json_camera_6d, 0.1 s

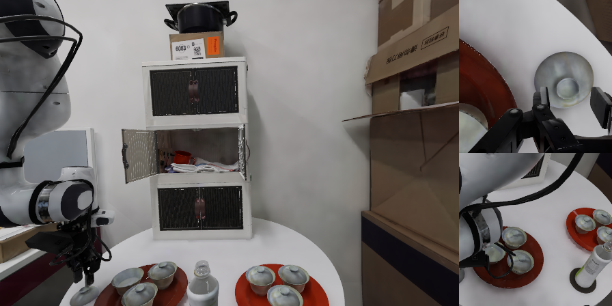R -437 382 594, 2 100 6, -94 0 33, 45. Camera 459, -4 -100 -6
{"arm": {"position": [-0.437, 0.382, 0.594], "rotation": [-0.331, 0.068, -0.941, -0.943, 0.002, 0.331], "gripper": 0.045}}

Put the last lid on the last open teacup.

{"arm": {"position": [-0.440, 0.394, 0.596], "rotation": [-0.354, 0.073, -0.932, -0.934, 0.013, 0.356], "gripper": 0.045}}
